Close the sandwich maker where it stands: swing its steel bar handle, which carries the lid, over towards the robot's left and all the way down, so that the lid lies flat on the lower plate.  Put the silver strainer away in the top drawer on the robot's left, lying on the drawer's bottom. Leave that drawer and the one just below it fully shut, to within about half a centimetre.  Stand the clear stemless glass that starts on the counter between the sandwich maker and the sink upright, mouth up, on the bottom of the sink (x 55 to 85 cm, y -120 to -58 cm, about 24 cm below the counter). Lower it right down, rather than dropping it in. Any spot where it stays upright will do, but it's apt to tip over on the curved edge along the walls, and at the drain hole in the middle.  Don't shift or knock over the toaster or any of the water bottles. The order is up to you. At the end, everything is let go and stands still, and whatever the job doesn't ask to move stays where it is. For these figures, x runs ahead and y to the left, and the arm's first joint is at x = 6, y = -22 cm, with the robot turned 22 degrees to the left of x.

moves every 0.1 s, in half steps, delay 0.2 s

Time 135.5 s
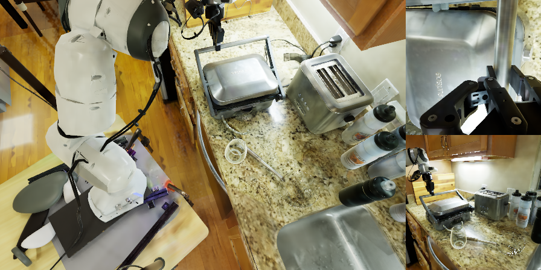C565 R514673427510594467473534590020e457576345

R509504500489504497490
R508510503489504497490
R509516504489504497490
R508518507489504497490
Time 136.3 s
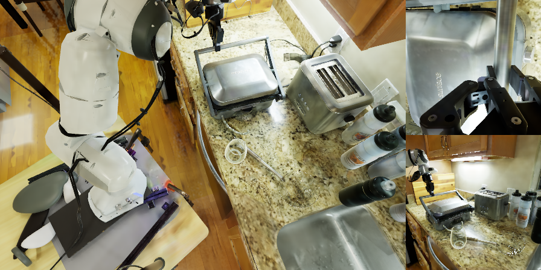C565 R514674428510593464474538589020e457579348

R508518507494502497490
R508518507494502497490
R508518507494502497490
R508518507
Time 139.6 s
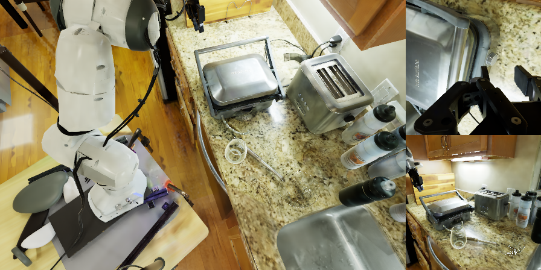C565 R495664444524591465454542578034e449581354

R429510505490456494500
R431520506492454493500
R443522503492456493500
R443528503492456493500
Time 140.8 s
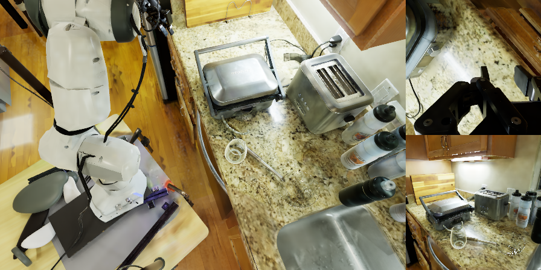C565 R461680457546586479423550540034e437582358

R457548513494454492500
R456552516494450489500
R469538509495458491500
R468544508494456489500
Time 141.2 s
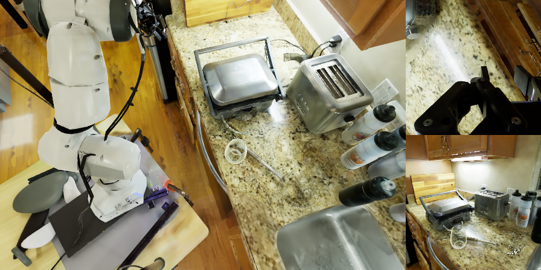C565 R452690462552585489418553522034e434584360

R468548512494450489500
R479534507494460492500
R478538505494460492500
R480536506495460491500
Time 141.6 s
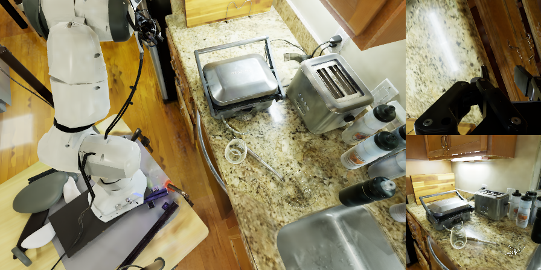C565 R446697465556583498417556508034e432586362

R481534507495460491500
R487524500495468491500
R490518498495472491500
R494514501495474491500
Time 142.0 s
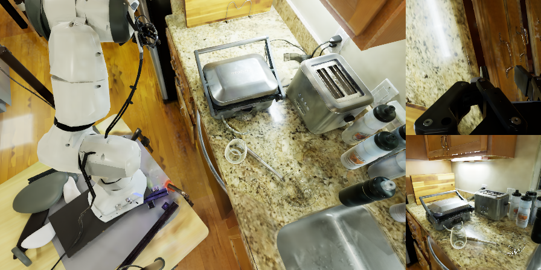C565 R442704467557582507418557495034e431588364

R496510500495474491500
R497510499496476493500
R496508497496478493500
R498508496496480493500
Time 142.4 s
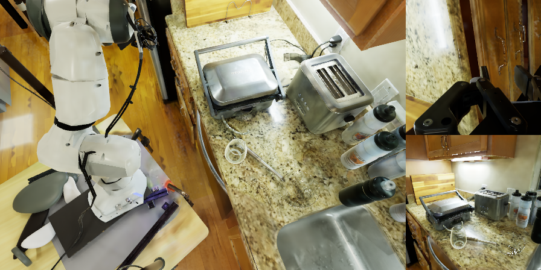C565 R440708469558581513420559487034e430589365

R498506496496480493500
R498506496496480493500
R502502495496484493500
R503496494496486493500
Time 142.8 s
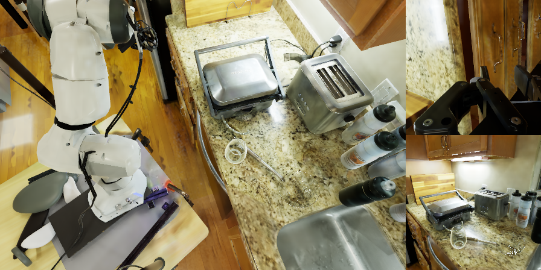C565 R438711469558580516422560483034e430590365

R505492493496490493500
R507490492497490495500
R507490492497490495500
R507490492497490495500
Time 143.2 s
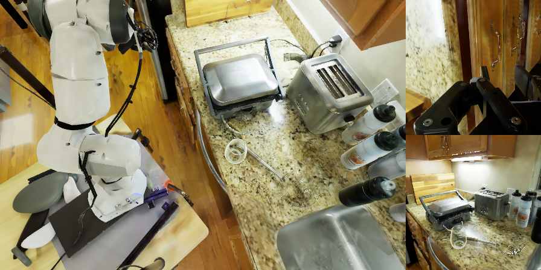C565 R438712470558580517422560481034e430591366

R507490492495492496500
R504488491498496496500
R503486492
R502488495
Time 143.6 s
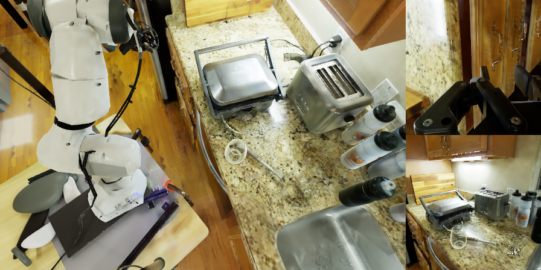C565 R438712470558579518424561477034e429591365

R500492496
hold
hold
R500504500
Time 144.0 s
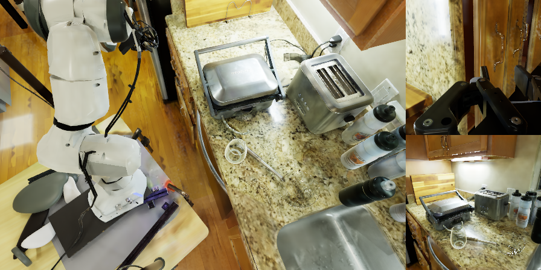C565 R438710469559579518425562477034e429589364

R501504502
R499504503
R499504503
R499504503
R499504503
R499504503
R499504503
R500514504499500498500e505512509
R506540511499498494500e510536524
R510576520498496488500e522570543
R517614529498498483500e536610560
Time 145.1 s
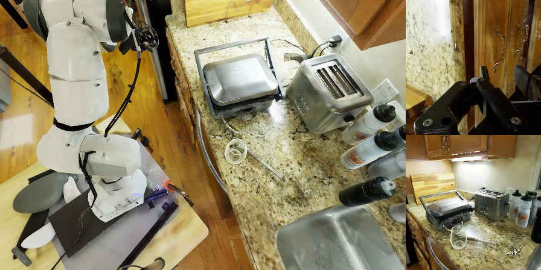C565 R439711468559578519426562476034e429590365

R526642538502502481500e548646572
R534652543507506483500e556668570
R541644544511510486500e559672557
R543620541511514490500e553656542
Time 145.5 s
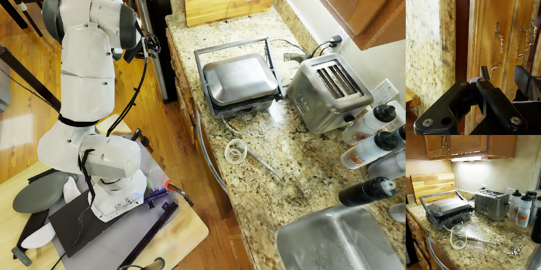C565 R441724470565572522433569472034e433600371

R537584533511516494500e541622526
R527544526508516498500e525578514
R518514518506514499500
R511496512504512498500
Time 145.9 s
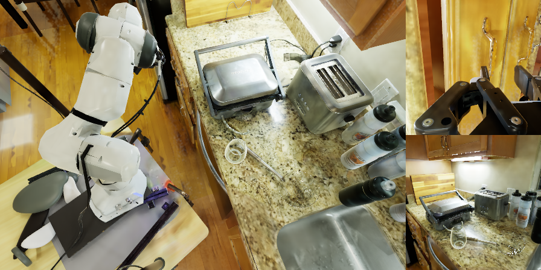C565 R445742474569568524437573475034e439619377

R508490507504510498500
R508492503502508499500
R509496500501508497500
R509500500502506499500
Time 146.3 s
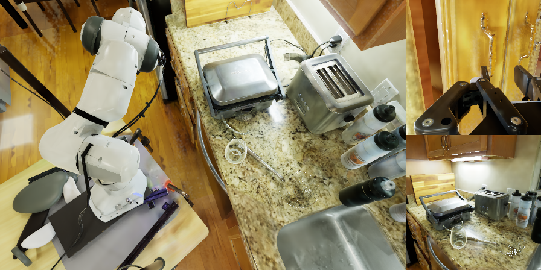C565 R446743476570568524436574478034e440623377

R506504499
R504504500
R504502498
hold
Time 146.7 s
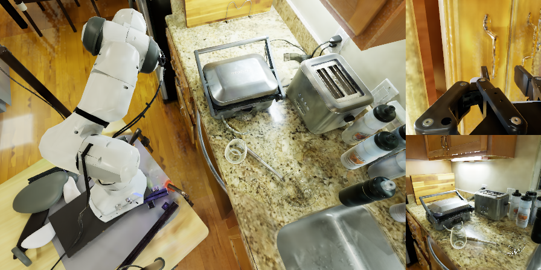C565 R447743476571567522436574480034e440623377

hold
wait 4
R515512503499500498492
R528524506499500498492
R536534508500500500494
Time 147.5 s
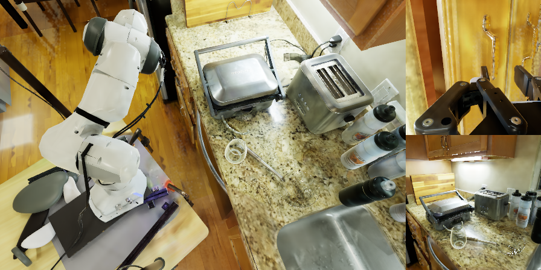C565 R447743476571567522436574480033e441624377

R531534509
R528534510
R521532514
R517528516
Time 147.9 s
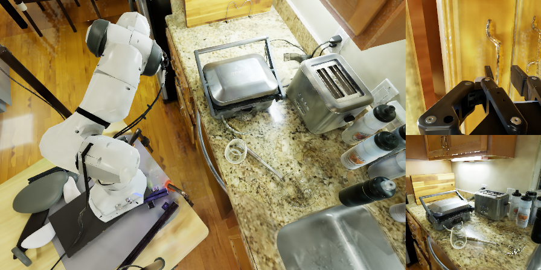C565 R451746476572566521437575481026e442626378

R514526518
R514526518
R510522515
R510522515499494503500
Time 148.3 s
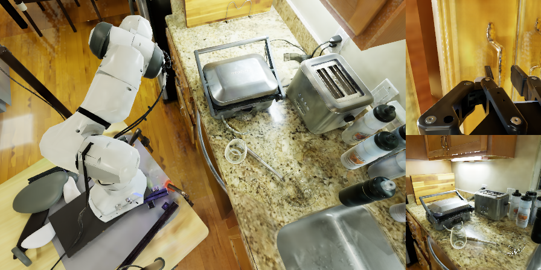C565 R454749476572566521437575482026e442629378

R510522515499494503500
R510520515497494504500
R506518515497494504500
R503514514497494504500
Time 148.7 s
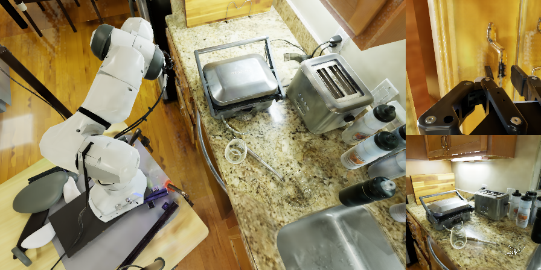C565 R456750477573566521437575482026e443631378

R500512513497494504500
R499510512497494504500
R499510512497492504500
R500508509496494502500
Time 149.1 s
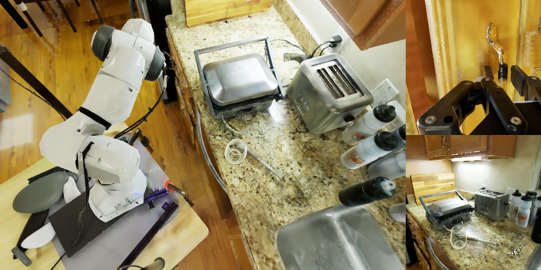C565 R456751477572566520436575483026e443632378

R501506506
hold
hold
hold
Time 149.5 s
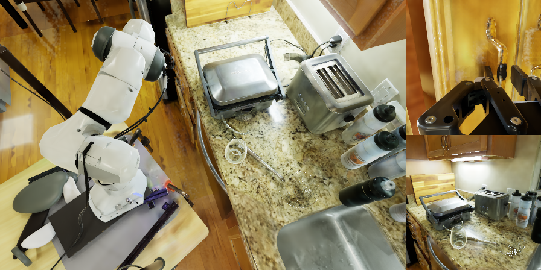C565 R456752479571567522436574480026e443632378

hold
hold
hold
hold
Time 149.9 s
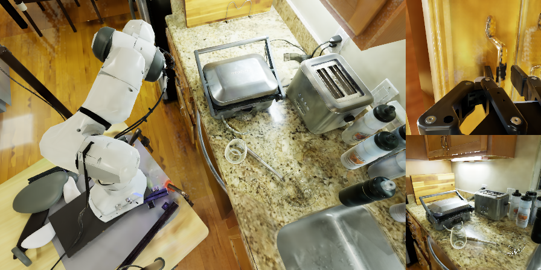C565 R456752479571567522436574480026e443633378

hold
hold
R501498497500500500474
R501498497500500500474
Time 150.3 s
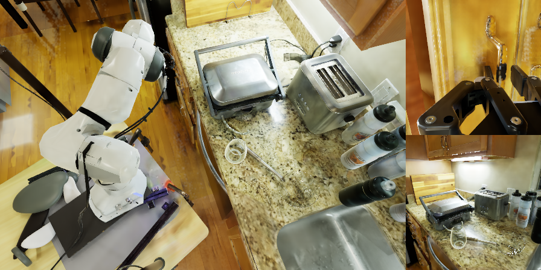C565 R456752479571567522436574480026e442633378

R500498496500500500477
R498498496500500500486
R498498496500500500486
R498498496500500500486
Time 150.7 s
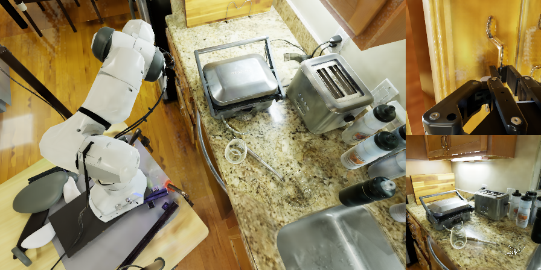C565 R456752479571567522436574480014e442633378

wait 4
R486498494
R474498489
R444498479
R416498472
R404498466
R389498463
R383498461
R391498464
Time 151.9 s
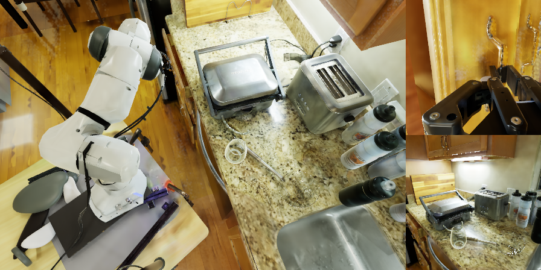C565 R449752477571567522436574479014e440632378

R394498465
R394498465
R402498467
R399498466
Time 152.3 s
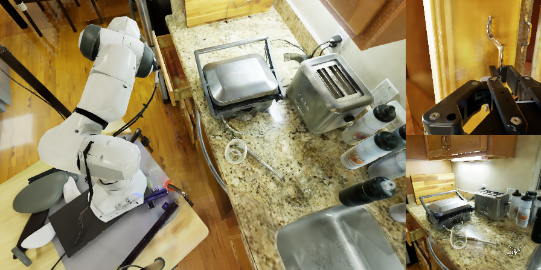C565 R435752472571567521437574479014e434631379

R398498467
R402498467
R399498466
R398498467
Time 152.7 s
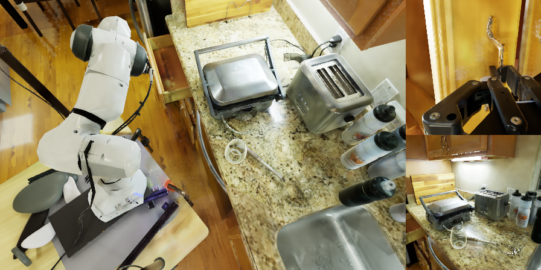C565 R422752468571567522437574479014e428630379

R405498468
R407498469
R416498472
R426498475502506499490
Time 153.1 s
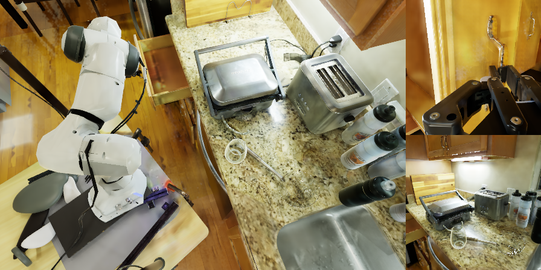C565 R409752464570567523436574478014e422631379

R440498479502506499490
R453498484502508499490
R461498486502508499490
R469498489501508497490
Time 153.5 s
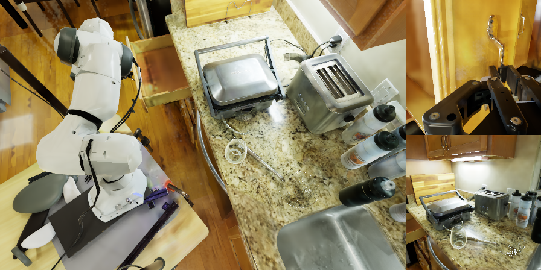C565 R398752461570568524436574477014e417631379

R472498490501508497490
R472498490501508497490
R472498490502508499490
R472498490502508499490
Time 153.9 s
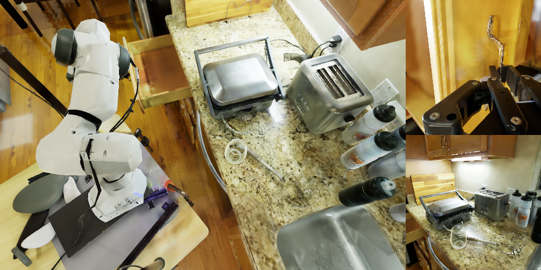C565 R394752460570568524436574477014e415632378

R475498490502508499490
R479498490502508499490
R483498493502508499490
R487498493502508499490
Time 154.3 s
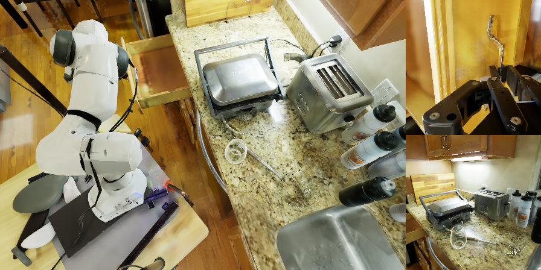C565 R392752459570567524436574478014e413632378

R488498495502508499490
R490498494502508499490
R490498494502508499490
R491498496502506499490
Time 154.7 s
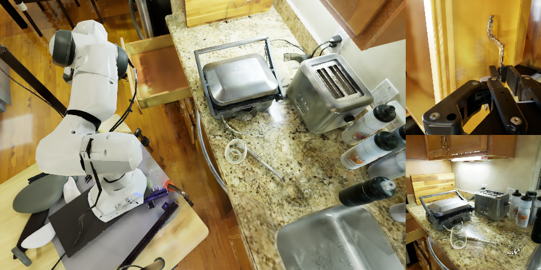C565 R392752459570567524436574478014e413633378

R494498497
R496498497
hold
R504498500
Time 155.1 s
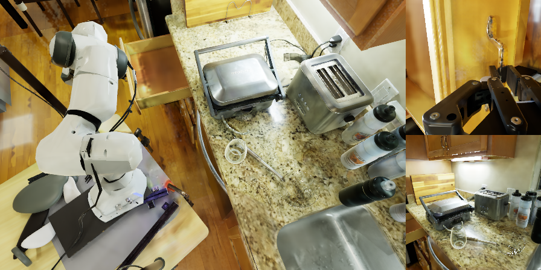C565 R390752458570567522436574479014e412634378

R507498501
R507498501
R507498501
R507498501
R507498501
R507498501
R505498502
R495488498499500498540
R484478495499500498540
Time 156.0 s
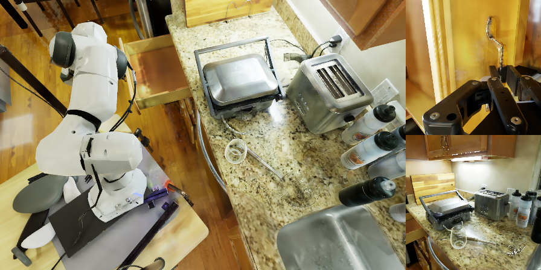C565 R390752458571567522436574480014e411634378

R474444489498502505540
R462418488497502513540
R475380486496504522540
R494356483493506530540
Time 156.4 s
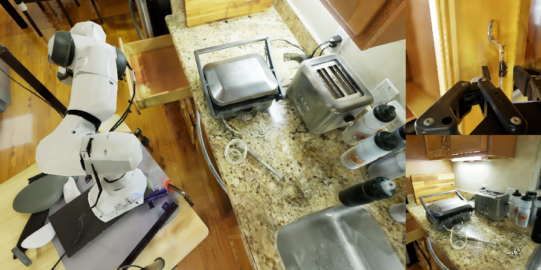C565 R388749457572567520436574481036e412632378

R513340482492506538535
R526336480489506539526
R525386483493498530518
R514440488495492521509
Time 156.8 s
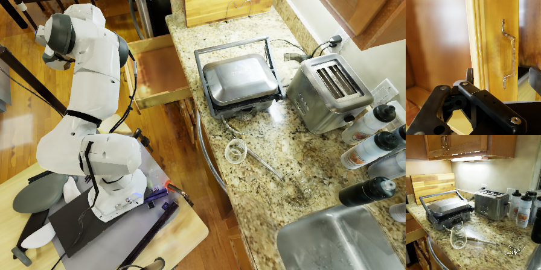C565 R385728455564576513425565486070e418619377

R501488493497488513500
R488514495498488510500
R483518502498488510500
R485514510500490509500
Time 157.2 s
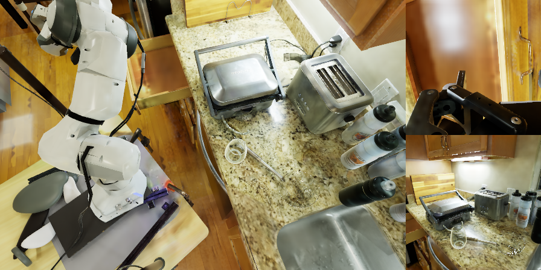C565 R389716453559581509421559487084e428607374

R490508516500492509500
R495502516501492506500
R497498513500494504500
R499496507
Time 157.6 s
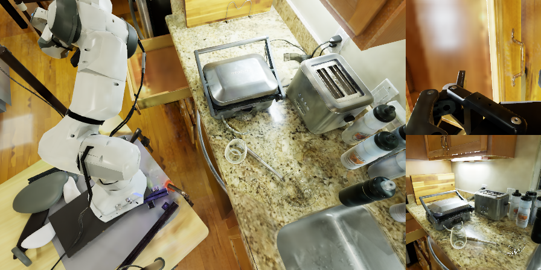C565 R387718452555583510419556483084e429607374

R499494503
R498496501
hold
hold
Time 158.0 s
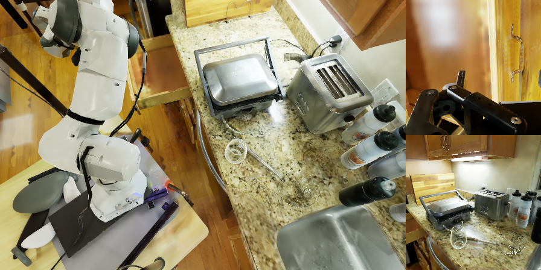C565 R387718454554583511419555482084e429606374

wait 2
R502496499e499496498
R512486498498504501500e506486495
R528468497495506503500e516472487
R548448493492508506500e527452477
R567426490489512510500e541432465
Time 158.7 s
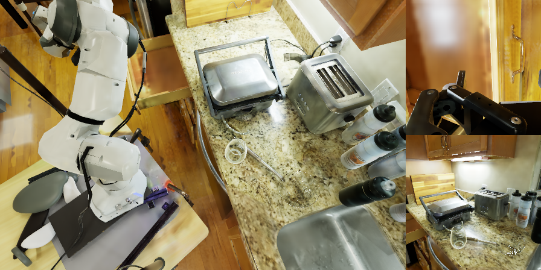C565 R388717453554583511419555482084e430605373

R586408483489514513500e551414451
R601394473488516515500e555400436
R608386460487516518500e555390420
R612380447488518520500e550382405
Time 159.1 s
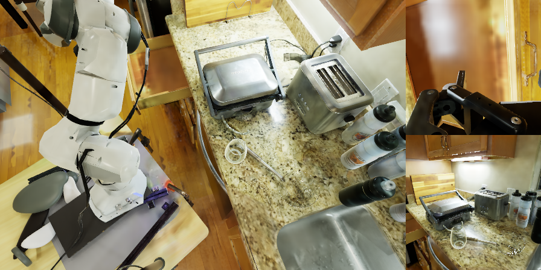C565 R397707452551586502415550485084e434597369

R614378437489520522500e538380390
R613378426491522522500e524380377
R609380419494524523500e507384366
R604384413498524521500e487390358
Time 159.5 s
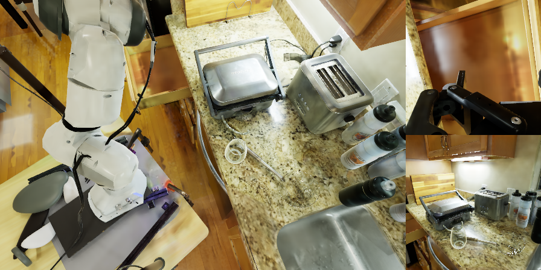C565 R413690447539591490408539492084e441582357

R598392411502526521500e466398356
R591402410507528521500e445410355
R586412413510528520500e426424360
R583422417514530518500e408438370
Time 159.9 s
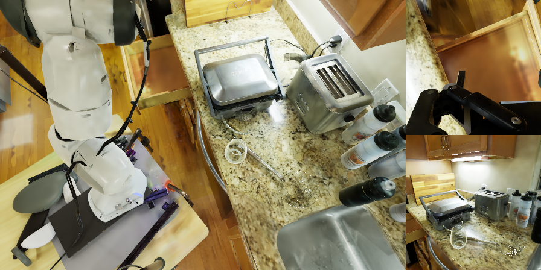C565 R429673437524596483403525507084e441567339

R578432424516530514500e394454381
R572440431519528510500e385468395
R569448437522528507500e380482411
R565460444521526505500e377494428
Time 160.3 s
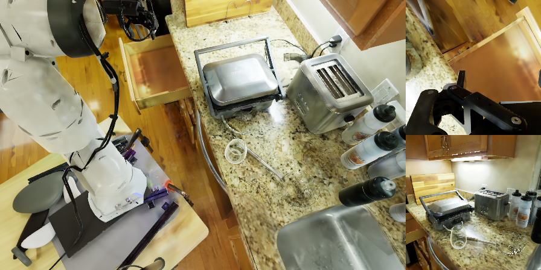C565 R443661427509599487404512526084e431558321

R560468451521524501500e379504445
R555476458519520497500e386512462
R547482465516518496500e397518474
R537488472513514495500e411520485
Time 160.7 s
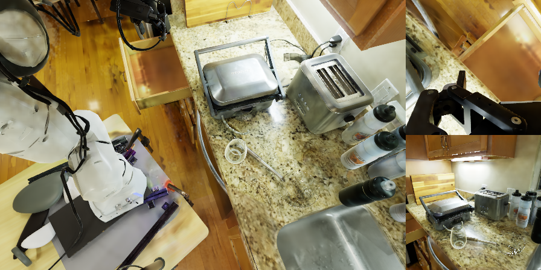C565 R455653420502600499410502543084e416556310

R526494480509508495500e429518494
R511500487504502495500e450514499
R498504496e469510505
R489508501
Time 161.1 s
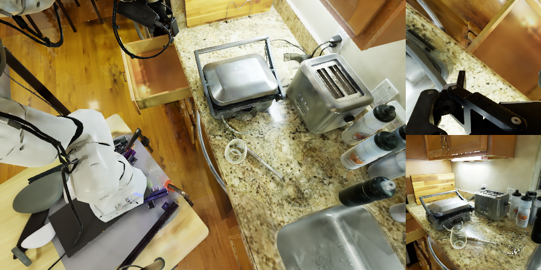C565 R462650415503600508415499552084e405558306

R485510506497494499500
R484510508496494500500
R484510508496494500500
R485510510496492500500
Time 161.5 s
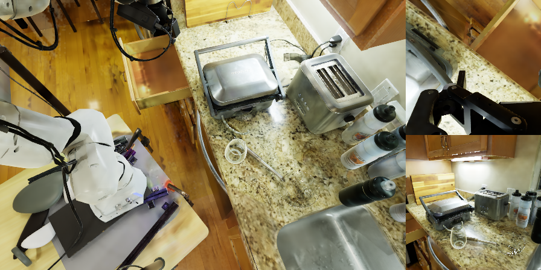C565 R464649414505599509416499554084e401559306

R487508509496494502500
R491502509
R495496507
R497494506
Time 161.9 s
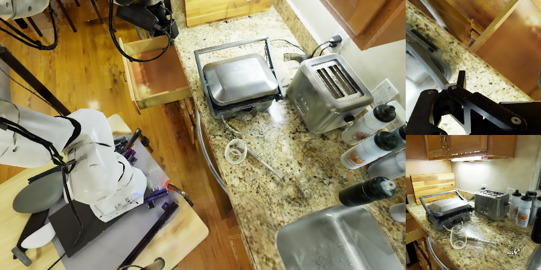C565 R462651414505600508415501552084e401560307

R497496504
R496498502
R496500500
R496502497
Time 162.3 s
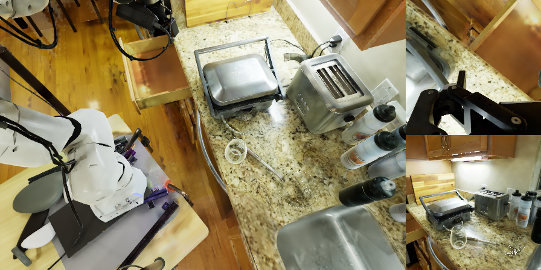C565 R462650415506600508414501551084e401560307

R496502497
hold
hold
hold
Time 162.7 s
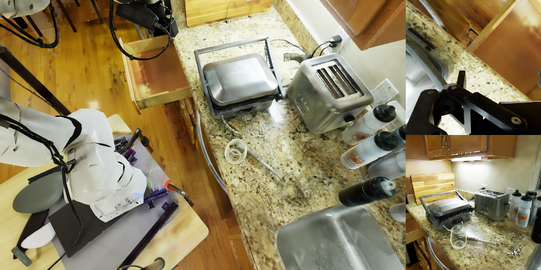C565 R462651415504600508414500551084e401559307

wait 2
R520502474501506497500
R538506451501512497500
R555510429503516496500
R547512431503514496500
R547512426503514494500
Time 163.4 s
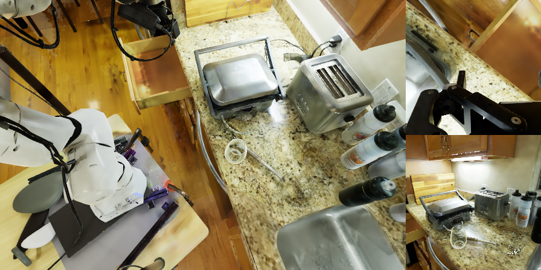C565 R464651413504600507416499554084e401559307

R547512422503516492500
R554514416504518491500
R547512429504514491500
R550514427504514491500
